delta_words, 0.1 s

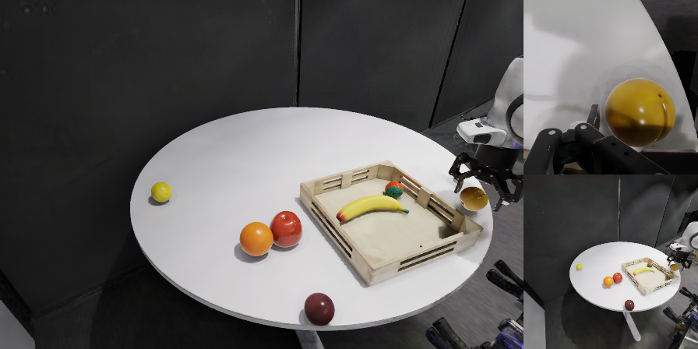R 510 502 600, 0 100 -1, 59 -1 -81, 88. Camera 531, -2 56 83, 100 3 0

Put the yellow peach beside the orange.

R left 2 down 11 away 8 cw 1
